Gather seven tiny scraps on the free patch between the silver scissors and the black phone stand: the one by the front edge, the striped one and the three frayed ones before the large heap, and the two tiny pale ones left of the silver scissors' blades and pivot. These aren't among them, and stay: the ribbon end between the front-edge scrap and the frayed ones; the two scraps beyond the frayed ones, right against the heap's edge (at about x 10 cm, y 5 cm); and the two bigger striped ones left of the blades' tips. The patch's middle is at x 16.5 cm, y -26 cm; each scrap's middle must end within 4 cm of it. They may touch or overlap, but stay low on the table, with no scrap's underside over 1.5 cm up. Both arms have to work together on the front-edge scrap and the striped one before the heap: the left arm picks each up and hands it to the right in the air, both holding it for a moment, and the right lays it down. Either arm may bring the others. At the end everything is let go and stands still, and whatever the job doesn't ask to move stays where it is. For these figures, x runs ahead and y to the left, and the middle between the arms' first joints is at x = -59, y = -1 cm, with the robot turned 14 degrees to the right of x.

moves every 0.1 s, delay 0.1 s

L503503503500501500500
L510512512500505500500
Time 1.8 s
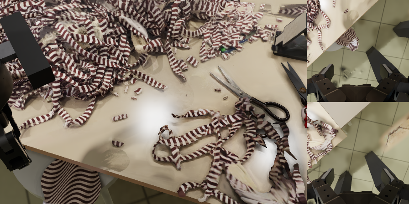C558 R571618273501600499554499416085 L450619309500600500551500414085

L521526525500511500500
L533544540500517500500
L542564552500524500500
L548582560499529500500
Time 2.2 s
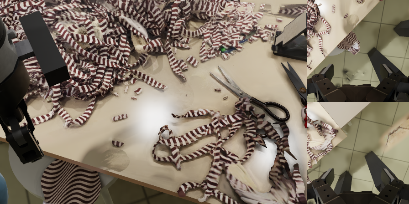C558 R571618273501600499554499416085 L455624315500600501544500410085

L549599563499533500500
L537581548499526501500
L533589545499527501500
L528594540499527501500
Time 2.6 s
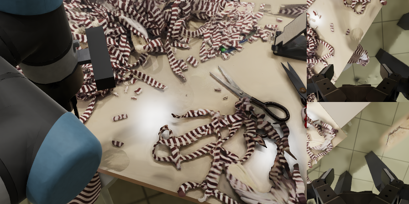C558 R571618273501600499554499416085 L466644330500600500522500402085

L524601537500529501500
L520601533500528500500
L514591525500525500500
L508571517499519500500
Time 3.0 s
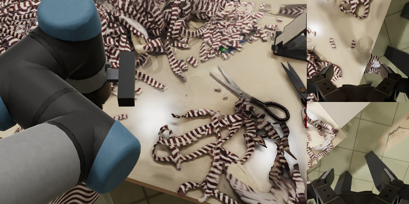C558 R571618273501600499554499416085 L472666340500600500499500400085

L503548509499513501500
L500529504499508501500
L499516501499504501500
L498509499
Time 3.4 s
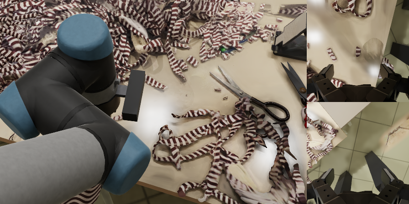C558 R571618273501600499554499416085 L474679343500600500486500401085

L497506499
L497504499
L497503499
L498502499
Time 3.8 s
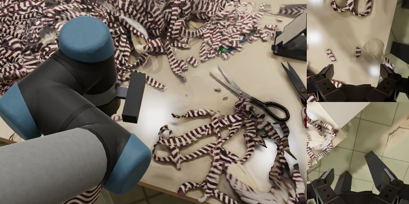C558 R571618273501600499554499416085 L474680343500600500485500401085

L499501499
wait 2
R501500504
R504499514500502500500
R508499531500505500500
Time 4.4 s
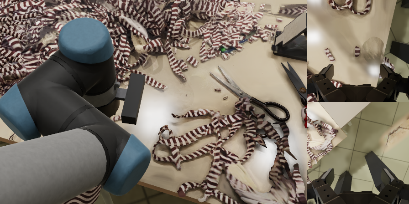C558 R571618273501600499554499416085 L474681343500600500485499401085

R512501552500509500500
R514505575501512500500
R513512598501515500500
R509522619501518500500
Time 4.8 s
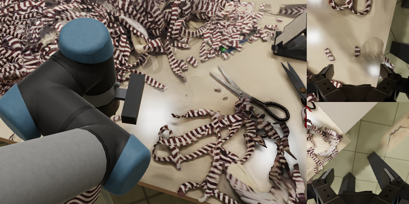C558 R574618284501600499548499413085 L474681343500600500485499401085

R501535637501520500500
R497532610501516500500
R487545619500517500500
R475559625500518500500
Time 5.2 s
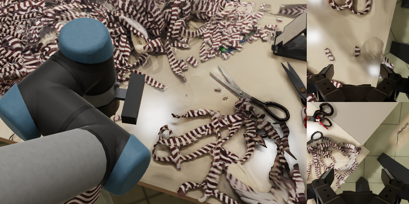C558 R574624312501600499535499406085 L474681343500600499485499401085

R476550600500514500500
R464565609500516500500
R452579612501517501500
R459566589501513501500
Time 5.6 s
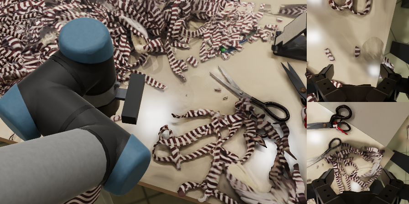C558 R568637339501600499522499403085 L474681343500600500485499401085

R447579592501515501500
R439587589500515500500
R449571568500512500500
R444576565500512500500
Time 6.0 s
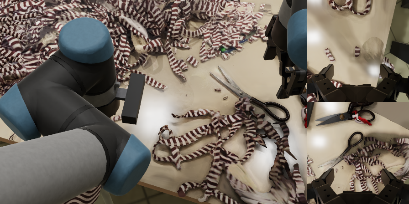C558 R556655361500600500510500400085 L474680343500600500485500401085

R444575557500511500500
R446571550500510500500
R455559538500508500500
R468541525500505500500
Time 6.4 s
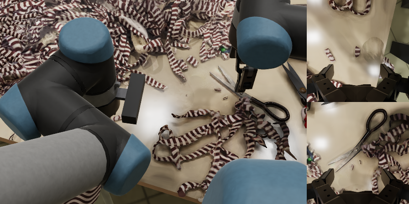C558 R542672375500600500501500400085 L474680343500600500485500401085

R481525514500503500500
R490514508
R495507504
R497504502
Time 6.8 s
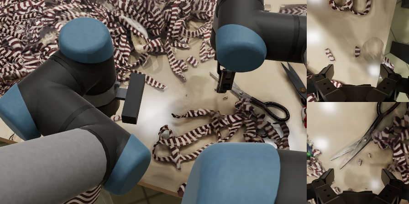C558 R537680379500600500497500400085 L474680343500600500485500401085

R498502501
hold
hold
hold
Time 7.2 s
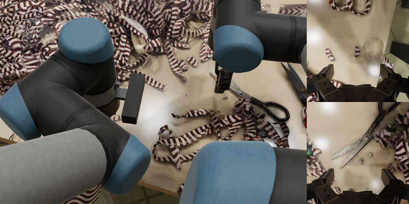C558 R536681380500600500497500400085 L474680343500600500485500401085

hold
R501500499500500500460 L500501500500500500460
R501501499500499500460 L500502500500501500460
R502502498500499500460 L501503500500501500460
R502503498 L501504500
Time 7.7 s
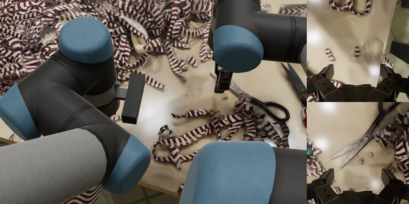C558 R536681380500600500497500400079 L474680343500600500485500401078

R502504498500499500460 L501505499500502500460
R502504498500499500466 L501505499500502500473
R502504497500498500479 L501506499500502500483
R502505497500498500479 L501506498500502500483
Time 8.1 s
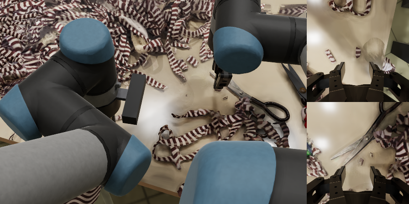C558 R536681380500600500498500400041 L474681343500600500483500401039

R502505497499498500487 L501506498500502500495
R502505497 L501506498
R502505497 L500507498
R503506497499499500500 L500507498
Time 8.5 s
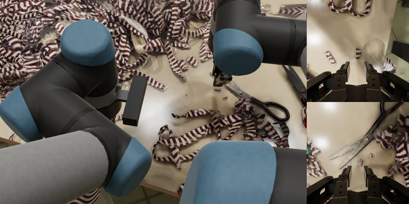C558 R536682380500600500500500400024 L475682343500600501482501402028

R503506497 L500507498499502501500
R503507496500498500500 L500507498
R503507496 L500507498
R503507496 L501506498
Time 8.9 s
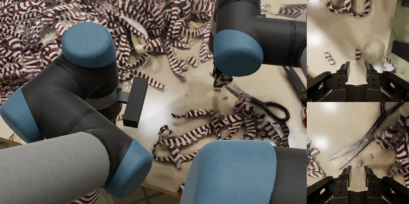C558 R536683379500600500501500400024 L475683343500600500481500402028

R503506497 L501506499500502500500
R502505497499498500500 L501506499
R502505497 L501506499
R502505497 L501506498
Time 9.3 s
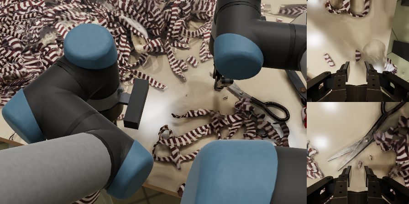C558 R537684379500600500502500400024 L475683343500600500480500402028

R502506497 L501506498499502500500
R503506496500498500500 L500506498
R503507496 L500507498
R503507496 L500507498499502501500
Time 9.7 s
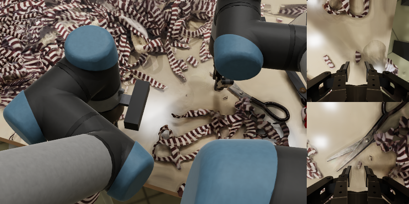C558 R537684379500600500503500400024 L476684343500600500478500402028

R503506497 L501507499
R502506497499498500500 L501506499
R502505497 L501506499500502500500
R502506497 L501506499
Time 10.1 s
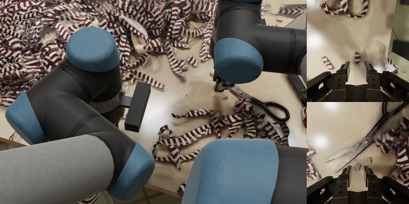C558 R537685378500600501504501400024 L476685343500600500477500403028

R502506497 L500506499
R502506497 L500506499
R502507498 L499507498
R502507498 L499507498
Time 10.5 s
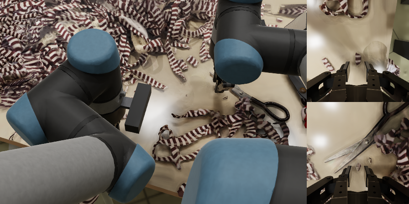C558 R537686378500600500506500400024 L476686343501600500476500403028

R502507498 L499507498
R502506498 L499506498
R502506498 L499506498
R502506498 L499506498
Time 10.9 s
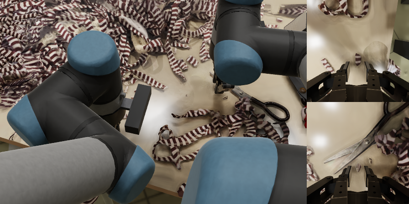C558 R537687378500600500506500400024 L476687343501600500476501403028

R502506498 L499506498
R502506498 L499506498
R501506498 L499505498
R501505498 L499505498
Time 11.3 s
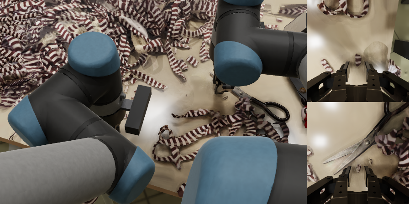C558 R537688378500600500506500400024 L476688343501600500476501403028

R501505498 L499505498
R501504498 L499505498
R501504498 L499505498
R501503498 L499504499
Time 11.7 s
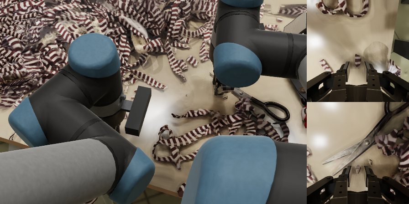C558 R537689378500600500506500400024 L476689343500600500476500403028

R501503498 L499503499
R500503499 L499502500
R500503499 L499502500
R500503499 L499502500
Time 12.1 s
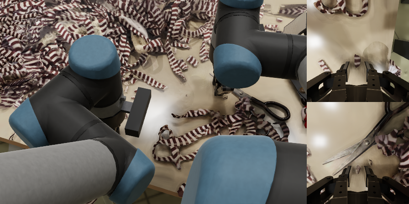C558 R537689378500600500506500400024 L476689343500600500476500403028

R500500500 L500500500
hold
R500499500
R500498500
R500497499
R500497500
R500497500 L500500500
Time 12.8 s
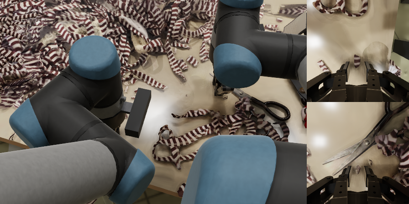C558 R537689378500600500506500400024 L476690342500600500476500403028

R500497500 L499500501
R500497500
R500498500
R500498500 L500501501
R500498500
R500498501
R500498501
R500498501 L499501500
L499501500
L499502500
hold
L499502499
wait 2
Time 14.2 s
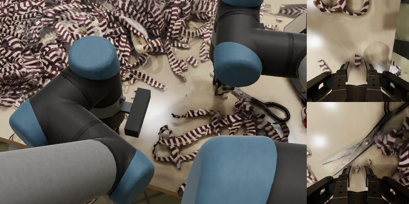C558 R537689378500600500506500400024 L476690343500600500476500403028

L500500500
hold
L500499500
L500498499
L500497499
L500496499
L500496500
L501497500
R500501499 L501497500
L501497501
